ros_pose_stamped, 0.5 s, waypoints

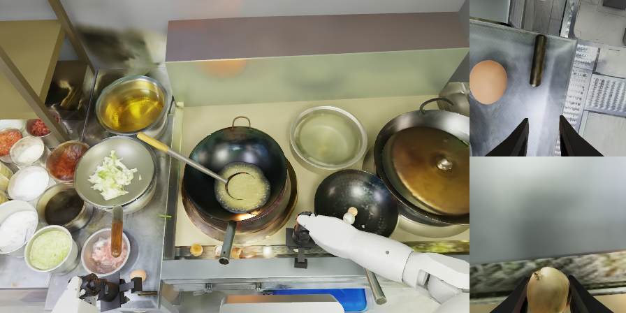R 474 -142 5, -5 0 -100, 9 100 0, 34. L 286 436 108, 5 -27 -96, -98 -18 0, 28. Camera 73 54 1372, 50 2 -87, 0 -100 -2
right_pose: {position: {x: 0.4737, y: -0.1423, z: 0.0048}, orientation: {x: -0.044, y: -0.999, z: -0.001, w: 0.025}}
right_gripper: {position: 0.0339}
left_pose: {position: {x: 0.2859, y: 0.4363, z: 0.1082}, orientation: {x: 0.762, y: -0.632, z: 0.106, w: 0.088}}
left_gripper: {position: 0.0277}

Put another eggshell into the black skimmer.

right_pose: {position: {x: 0.4730, y: -0.1399, z: 0.0216}, orientation: {x: -0.040, y: -0.999, z: -0.002, w: 0.027}}
right_gripper: {position: 0.0332}
left_pose: {position: {x: 0.2860, y: 0.4363, z: 0.1082}, orientation: {x: 0.762, y: -0.632, z: 0.106, w: 0.087}}
left_gripper: {position: 0.0279}
